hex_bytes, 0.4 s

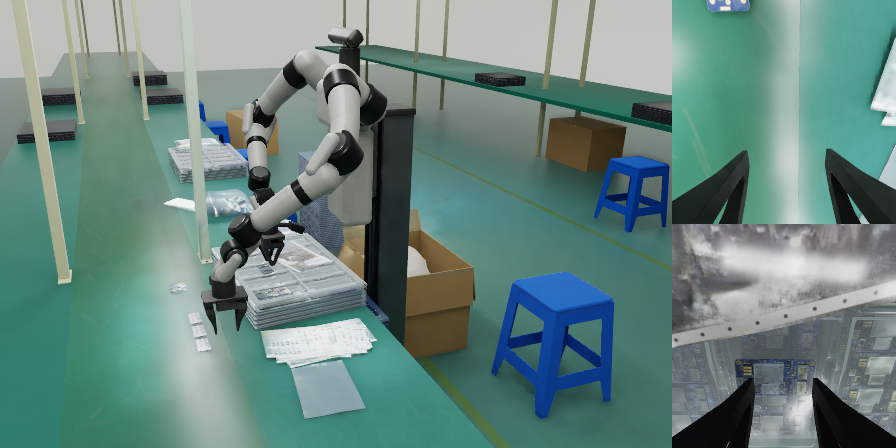R -199 748 1731, 1 100 -1, 44 -1 -90, 37. L -263 747 1319, 0 100 -1, 94 0 33, 49. Base. Camera 853, 0 34 94, 100 0 0

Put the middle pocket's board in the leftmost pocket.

7C17A78C184681A82094B800800800800800800726800800800
